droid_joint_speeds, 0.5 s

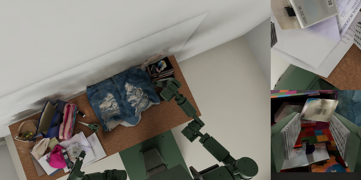R joints 152 -107 78 52 3 -102 32, 598 -266 72, 23 9 -97, 16 98 13, 37. L joints -113 -121 92 -140 49 140 -5, 334 424 136, 25 -1 -97, 61 -78 16, 85. Camera 484 -30 1458, 9 -4 -100, -40 -92 0

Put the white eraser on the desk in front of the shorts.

[0.13, 0.10, -0.05, -0.02, 0.27, -0.10, -0.42, 0.63, 0.00, 0.00, 0.00, 0.00, 0.00, 0.00, 0.00, 0.00]
